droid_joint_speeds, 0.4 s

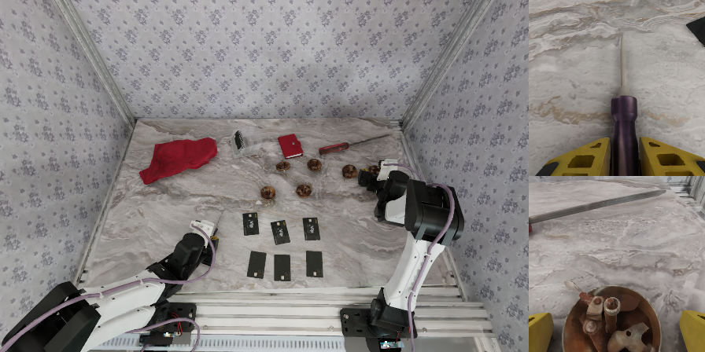R joints -13 123 48 52 -7 -3, 499 -394 16, 92 -8 -39, -9 -100 1, 80. L joints -37 62 3 18 -14 -12, 229 189 14, 74 -23 -64, -30 -95 0, 17. Camera -82 12 868, 54 1 -84, 3 -100 1

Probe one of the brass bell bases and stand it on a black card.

[0.00, 0.00, 0.00, 0.00, 0.00, 0.00, 0.14, 0.00, -0.79, 0.12, -0.62, 0.01, 0.00, 1.00]
